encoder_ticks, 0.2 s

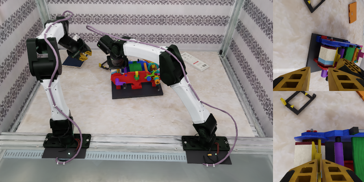R joints 55 133 126 -56 28 39, 377 101 138, 61 5 -79, 14 -99 5, 3. L joints 7 96 87 -61 35 -22, 379 255 198, 35 -52 -78, 28 -73 62, 20. Camera -534 -14 820, 73 2 -69, 2 -100 0
2678,3559,3480,1405,2370,2495,3,2124,3139,3041,1351,2448,1793,20

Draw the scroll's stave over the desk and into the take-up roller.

2683,3573,3507,1385,2384,2493,26,2124,3139,3041,1351,2448,1793,20
